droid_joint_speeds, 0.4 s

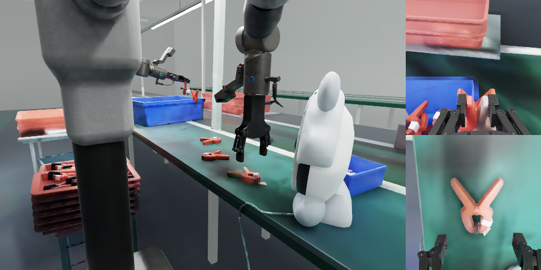R joints 99 71 -116 -125 8 46 67, 287 -268 67, 0 -1 -100, 100 9 0, 71. L joints 57 79 -41 -104 -83 -1 15, 517 522 225, 96 15 -25, 15 -99 -1, 24. Camera -93 -682 242, 50 84 -23, 86 -51 0

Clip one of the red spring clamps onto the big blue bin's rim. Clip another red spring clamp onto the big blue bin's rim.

[0.00, 0.00, 0.00, 0.00, 0.00, 0.00, 0.00, 0.01, 0.01, 0.00, 0.00, 0.01, 0.00, 0.00, 0.00, 1.00]
